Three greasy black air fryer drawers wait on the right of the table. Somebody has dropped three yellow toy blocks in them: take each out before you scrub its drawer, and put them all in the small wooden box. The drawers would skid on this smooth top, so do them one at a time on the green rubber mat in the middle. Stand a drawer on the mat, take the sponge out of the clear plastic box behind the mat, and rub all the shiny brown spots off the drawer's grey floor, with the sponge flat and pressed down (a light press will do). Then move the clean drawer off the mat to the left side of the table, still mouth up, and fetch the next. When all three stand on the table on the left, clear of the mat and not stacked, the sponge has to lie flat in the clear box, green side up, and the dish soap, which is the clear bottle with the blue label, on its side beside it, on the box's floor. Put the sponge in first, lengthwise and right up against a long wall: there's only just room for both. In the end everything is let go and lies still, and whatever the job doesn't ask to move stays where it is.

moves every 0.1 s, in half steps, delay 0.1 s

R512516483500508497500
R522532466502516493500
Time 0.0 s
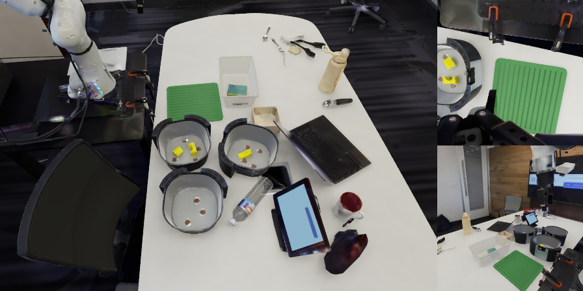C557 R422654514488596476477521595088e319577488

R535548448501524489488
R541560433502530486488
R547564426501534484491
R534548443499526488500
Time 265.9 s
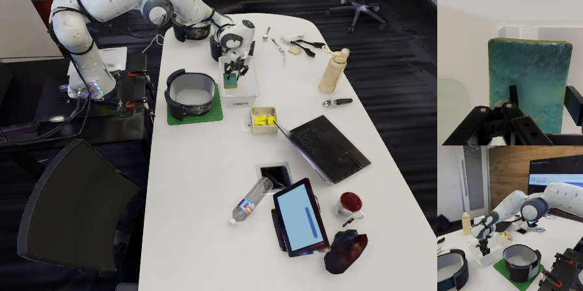C557 R522776549481598498598519503051e435649521

R501478502
R507454502
R514422502
R514396502
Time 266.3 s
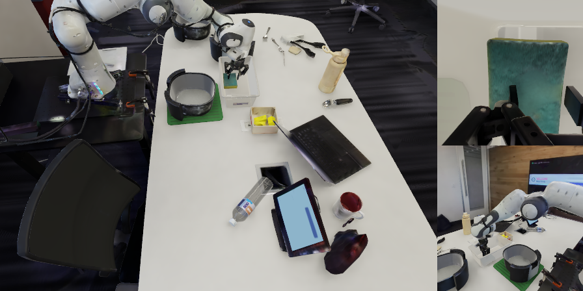C557 R523773549482598499598518503051e434647521

R503368498
R494348495499496506500
R468350472502484503500
R444358450505472504500
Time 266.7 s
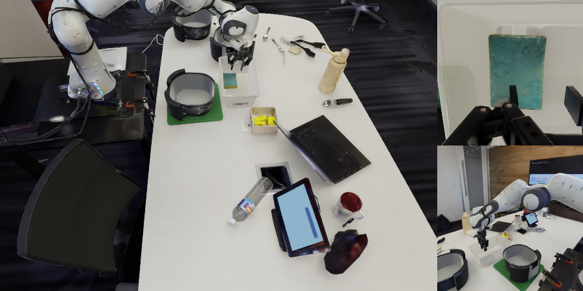C557 R527752549484599500599516505051e433633520

R424400427507464502500
R415436416509460498500
R421468424508462497500
R420488425509460495500
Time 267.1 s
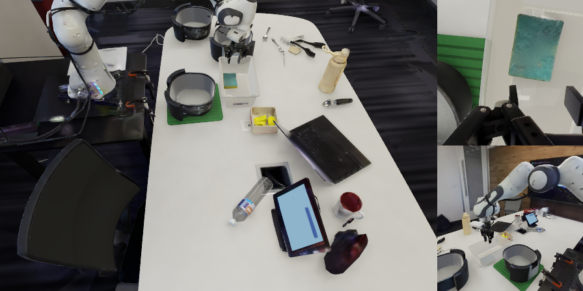C557 R520740541484599501597515520051e429616517

R423492430511458494500
R435492442509460495500
R436488440510460493500
R440486438511458491500
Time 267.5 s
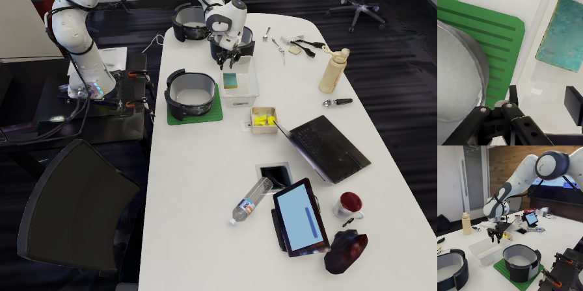C557 R510740530485599503592513537051e424605512

R447486445508460491500
R446486440508458491500
R447484438510456490500
R454484447508460491500
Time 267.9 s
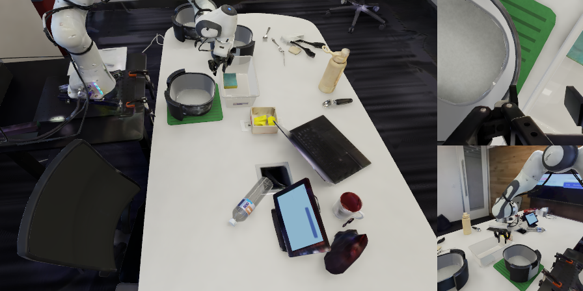C557 R501740520488599505584508554051e420597506

R453484443508460491500
R454484440509458488500
R461486447507460490500
R459486443509460488495
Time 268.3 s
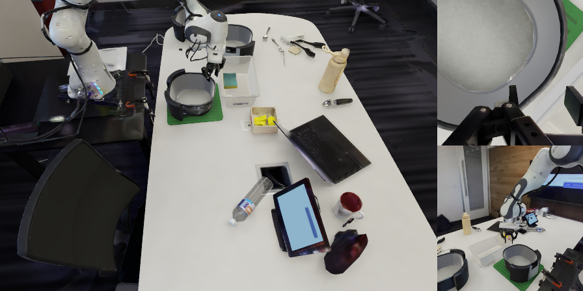C557 R492740511490599508572502569051e416592499

R456484440509456488495
R464484447509460488500
R463484442507460487500
R462482441507458487500
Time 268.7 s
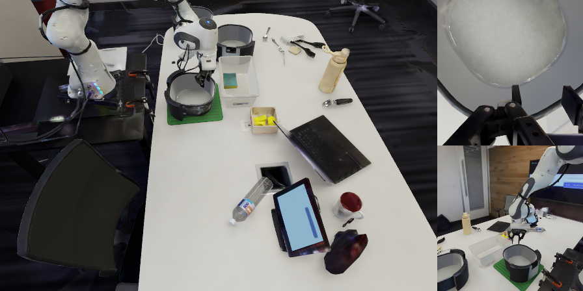C557 R482740500492599510556496583046e412587492

R469484450507462487500
R468484446507462487500
R467484444509460485500
R474484450507464487500
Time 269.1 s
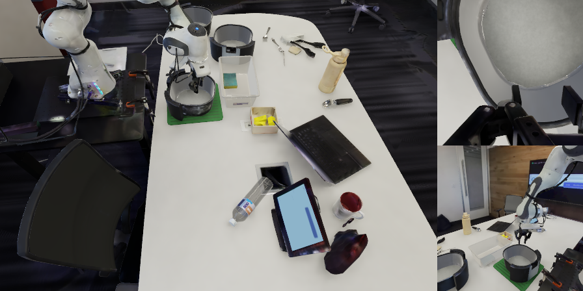C557 R474740490494599512539491592046e407584486

R477486450507464487500
R483486455506468485500
R488488461506470485500
R494488466505474486500
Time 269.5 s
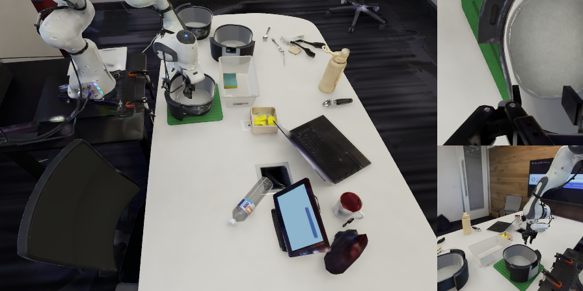C557 R467740483496599514525488596046e404582481

R504488476504480489500
R512490483503484490500
R517492487503486490500
R519494488503488490500
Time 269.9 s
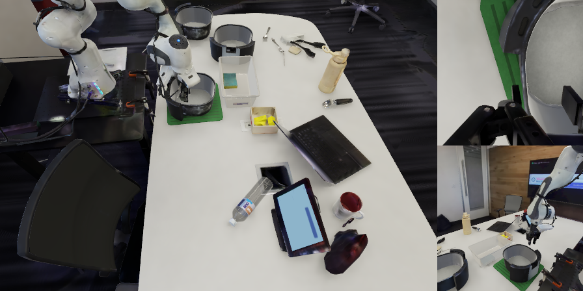C557 R462741478498599515514486598046e402581478

R520494487504490492500
R520496487504490492500
R523496487504490492500
R526496488503490490500
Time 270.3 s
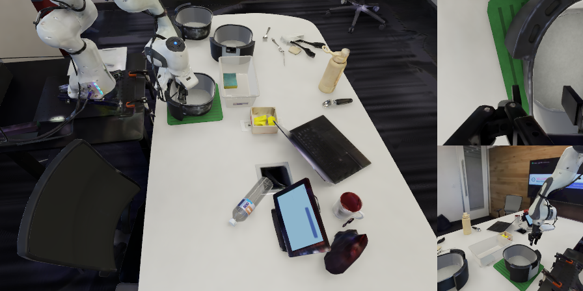C557 R460741477498599515510485598046e401581476

R529496492502494493500
R532494496502496493500
R536494500502498493500
R536494500502498493500
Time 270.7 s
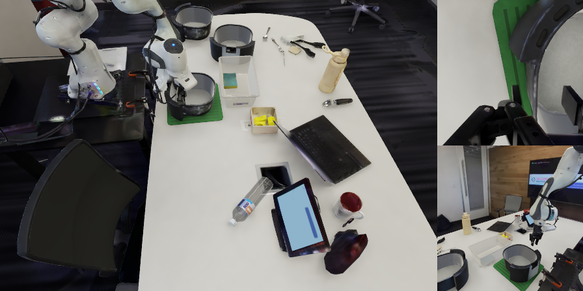C557 R459742475499599516507484598046e401581475

R536494500502498493500
R536494500502498493500
R533494500
R527498499
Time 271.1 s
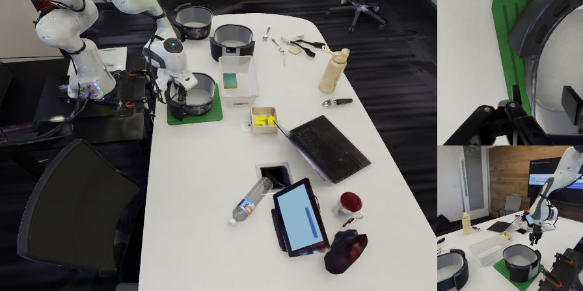C557 R461741475500599516506484599046e401581475

R519500498
R510504500
R502506503
R500506503
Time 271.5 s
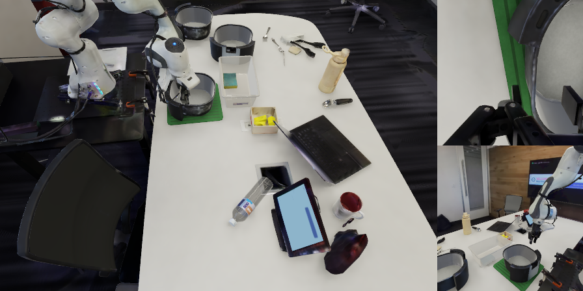C557 R464740475502599516506484598046e401581474

R497504502
hold
hold
hold
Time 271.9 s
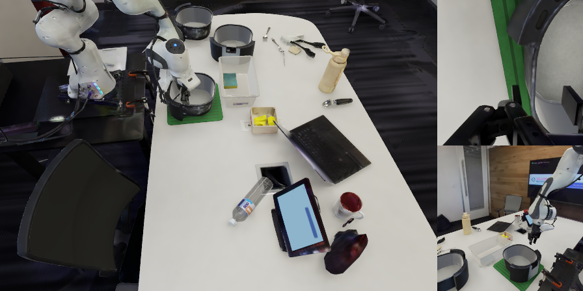C557 R464741475502599517506483598046e402582474

hold
R498516504
R496536508498502501500
R497564512
R499588516498504501500
R503582513
R504590512
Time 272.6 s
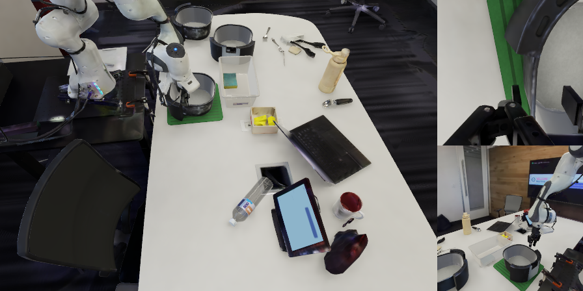C557 R462749478501598518506482598046e407587471

R507594510
R509574505
R509566505
R510560503
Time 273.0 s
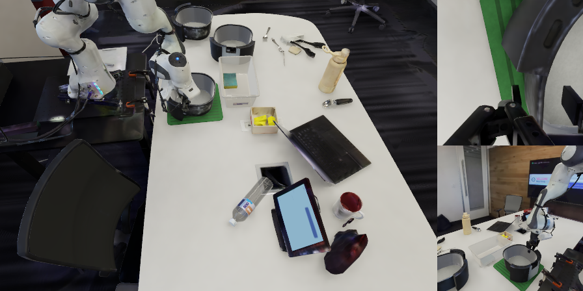C557 R462759480500598518507482598046e415594469

R509542498
R508528497
R505516494
R505508494
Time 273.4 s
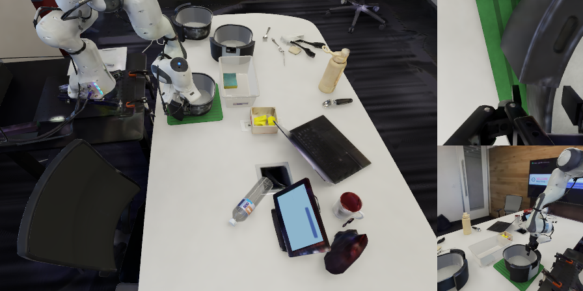C557 R463765481500598519508481598046e419599467

R502504493495500496500
R501504494
R499504496496500498460
R496504498497500500460
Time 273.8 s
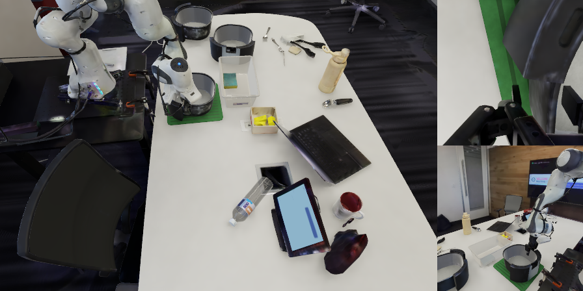C557 R464765480502598518508482598045e419600467

R494502499498500501460
R496500501498500501466
R497498500500502500476
R498498501500502500486
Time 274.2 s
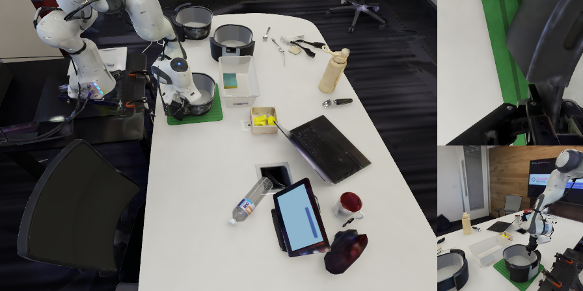C557 R463766480501599517507483598010e420600468

R497498500500502500494
R497498500500502500494
R497498500500502500494
R498498501
R498498501
R498498501
R498498501
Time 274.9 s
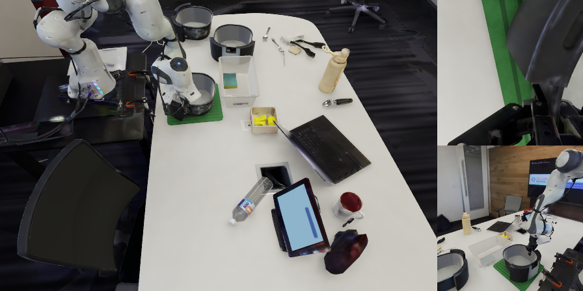C557 R463766480502599516507484598006e420600468

R497472502
R497448502
R497428502
R501408502
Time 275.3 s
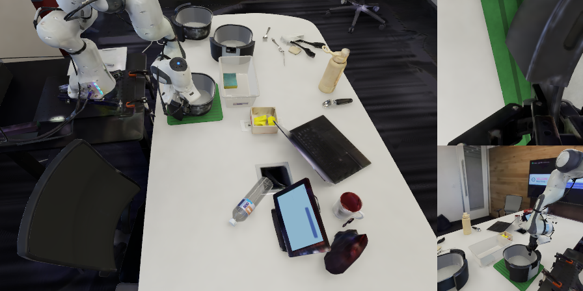C557 R463765480502599516509484598006e419599468

R504416502
R504430505
R502448509
R501460512504496502494
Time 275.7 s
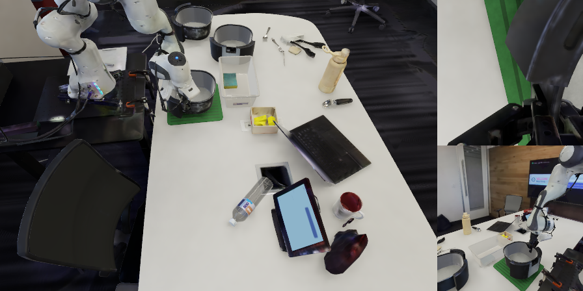C557 R463759478503599515509485598006e415594470

R501468512504496502494
R505470509
R505476504
R504486499
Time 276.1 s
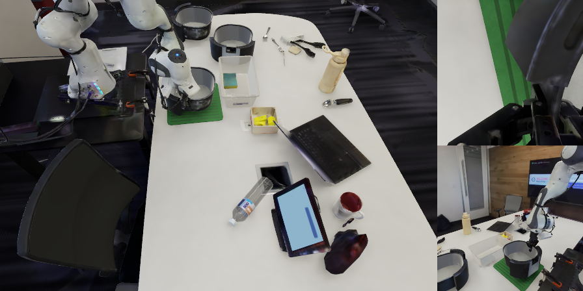C557 R463755480501599516508484598006e413591471

R500494497
hold
R500506500
R501506502
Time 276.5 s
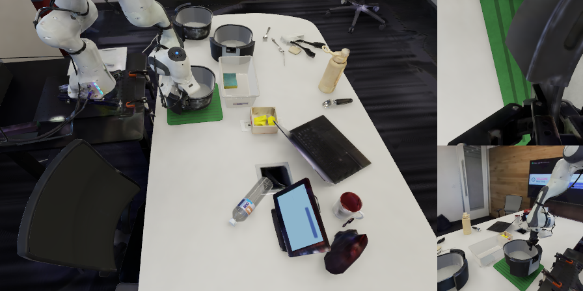C557 R463753480501599516508484598006e411590471

R504506502
R504506502
R503506500
R504506499
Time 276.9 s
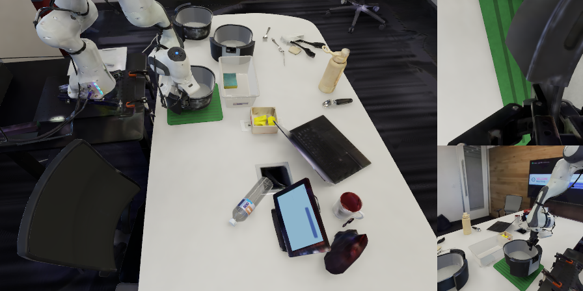C557 R463753480501599516508484598006e411590471

R504506499
R504506499
R504506499
R506504498
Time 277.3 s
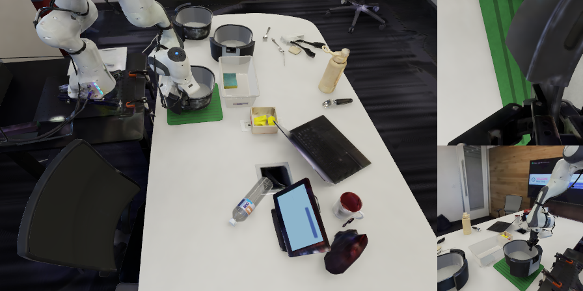C557 R462754480501599517508483598006e411590471

R506502498
R506502498
R504502499
hold
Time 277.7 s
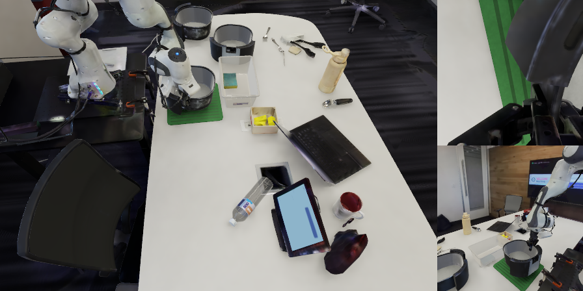C557 R463754480501599517508483598006e412590471

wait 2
R494500525
R491500550
R484498578
R476498600
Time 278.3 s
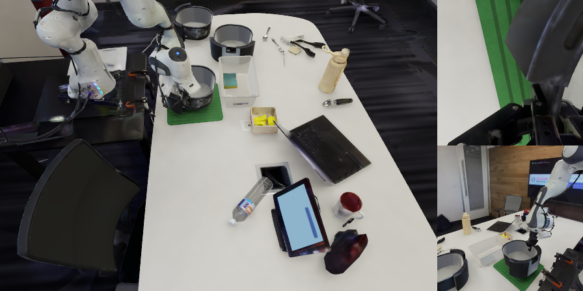C557 R463755483501599517507483598006e413591472

R469496607
R473496579
R473494576
R475494575
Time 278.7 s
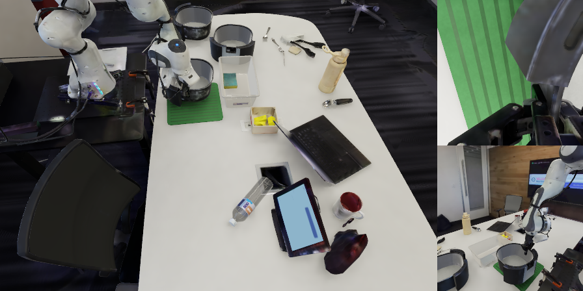C557 R461755497501598517505483598006e415591479

R474494584
R477494571
R476494577
R475494580500504500494
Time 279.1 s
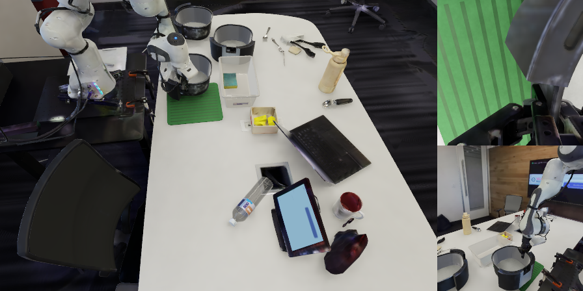C557 R459755508501599517505483598006e416591484

R474494588
R478494573
R477494576
R477494578
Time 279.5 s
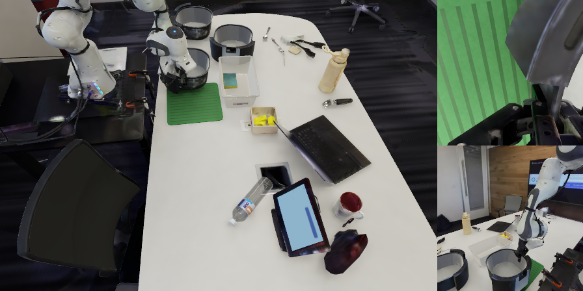C557 R456755520500598518505482598006e416591491

R476494587
R481494573
R480494579
R482496582499504498494
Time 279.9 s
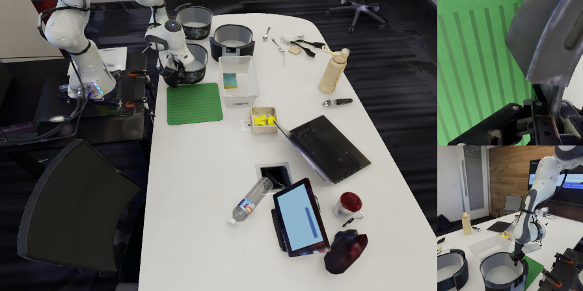C557 R453755531500598517505483598006e416591498

R484496591
R491496573
R493496576
R493498576498506497494
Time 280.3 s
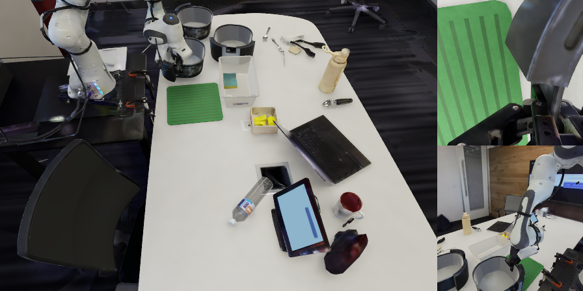C557 R449755544499598517504483598006e415592507

R494498583498506497494
R497498571499506498494
R497512568
R500522558
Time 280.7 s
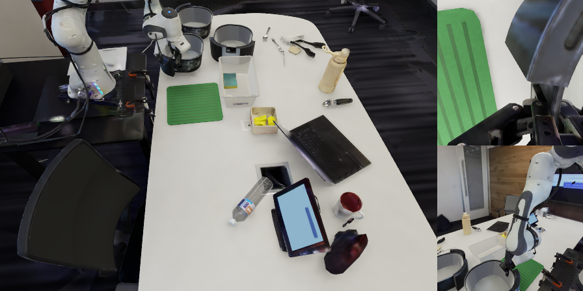C557 R447755554500599517504483599006e413592514

R501530550499506498494
R505526536499506498494
R508530524500506497494
R511530514499506496494
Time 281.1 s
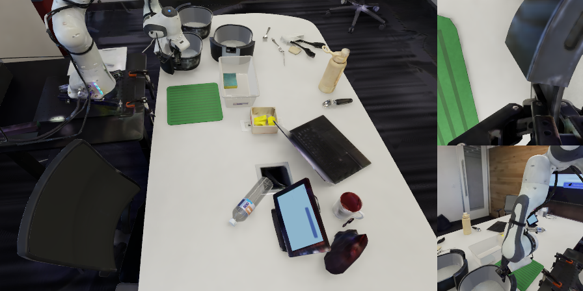C557 R445758561499599517503483599006e414596520

R513530507499506496494
R512520506500506497494
R510516507
R512512506
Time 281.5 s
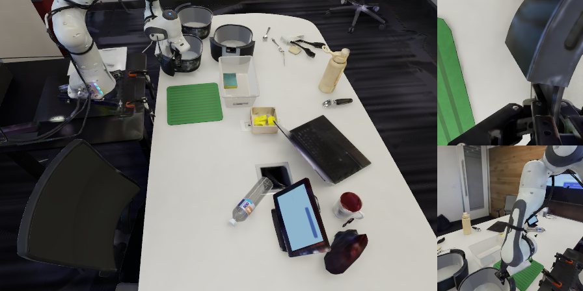C557 R445763562499599516504484599006e417599521

R511512504
R511514504
R510514503
R510516503
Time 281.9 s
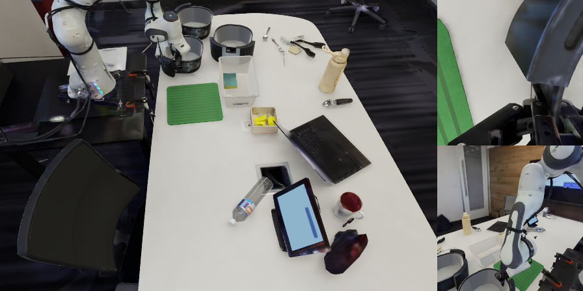C557 R445765562499599516505484599006e418602522

R510510503
R510506503
R507502502
R506500501
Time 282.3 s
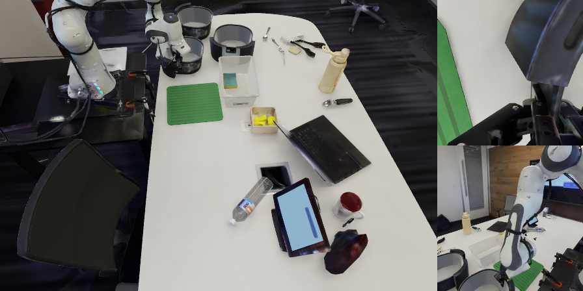C557 R446767563500599517505483598006e419603522

R506500501
R504500499
hold
hold
hold
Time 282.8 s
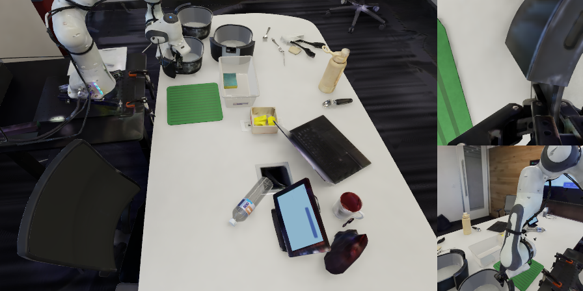C557 R446767563501599517505483598006e419603522

R501500502500502500530
R500500500500500500530
R498500501500500500529
R492504496498500501519
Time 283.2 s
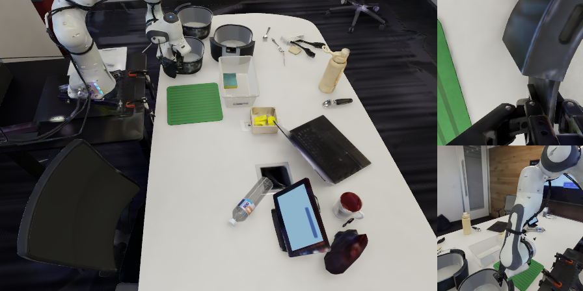C557 R448766564502598517506483598026e419603522

R490506493498500501510
R490506493
R490506493
R490506493
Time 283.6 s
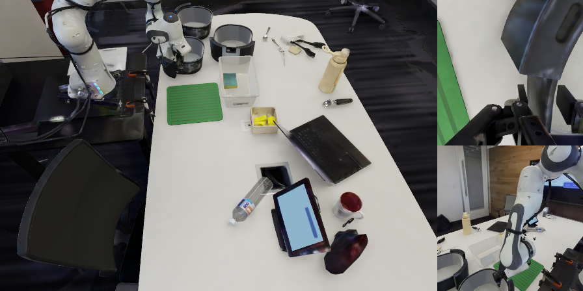C557 R448766563502598517506483598036e419603522

R494504495
R496504498
hold
hold
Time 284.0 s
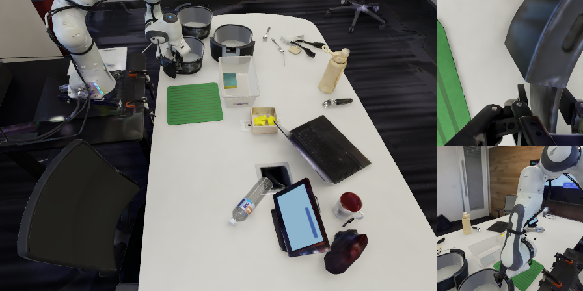C557 R446766563501599517506483598036e419603522

hold
R502476496
R501450492
R499404486
R497364480
R493350475
R492348471497498502500
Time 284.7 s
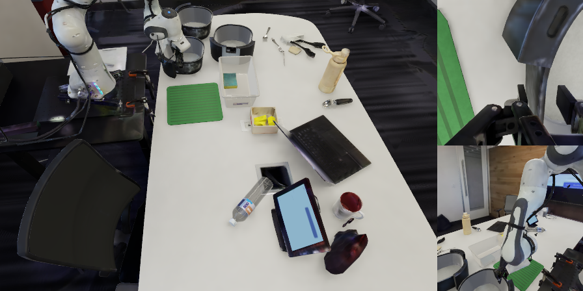C557 R448757562503598517506482598036e414596520

R500382444494496502500
R506416422492492499500
R508446415492490499500
R512470405490486497500
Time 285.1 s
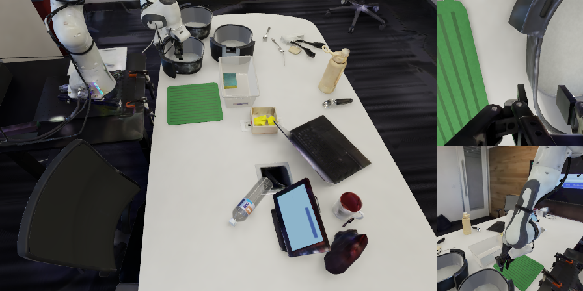C557 R450742556504599516505484599036e402583515

R518482403490484497500
R523486399492482496500
R519488423493484498500
R522486420494484495507
